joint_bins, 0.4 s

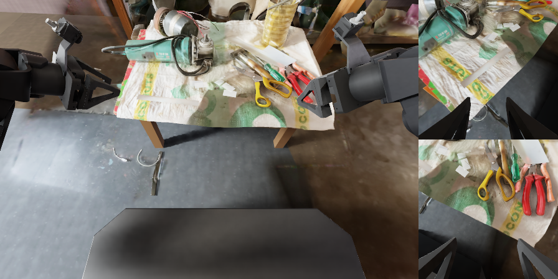R joints -37 50 44 -133 -49 -38 82, 488 -192 147, 52 24 -82, 42 -91 0, 76. L joints 16 -44 -4 107 66 -30 -70, 527 250 133, 48 -59 -65, -77 -64 1, 43. Torso joints 340. Base. Camera 219 26 431, 50 1 -87, 0 -100 -1

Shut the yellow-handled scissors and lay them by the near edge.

128 128 128 128 128 128 128 194 128 128 128 128 128 128 128 111 128 143 129 128
